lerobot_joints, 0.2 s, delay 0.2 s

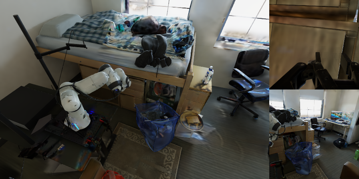R joints 47 76 36 -90 136 147 -106, 755 -43 700, 91 26 -32, 31 10 95, 42. Camera -462 -648 1799, 69 24 -69, 33 -94 0
{"j1.pos": 47.3, "j2.pos": 75.6, "j3.pos": 36.2, "j4.pos": -89.8, "j5.pos": 135.7, "j6.pos": 147.0, "j7.pos": -105.7, "grip.pos": 48}

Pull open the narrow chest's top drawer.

{"j1.pos": 42.8, "j2.pos": 73.5, "j3.pos": 35.5, "j4.pos": -91.0, "j5.pos": 125.6, "j6.pos": 149.1, "j7.pos": -96.8, "grip.pos": 48}
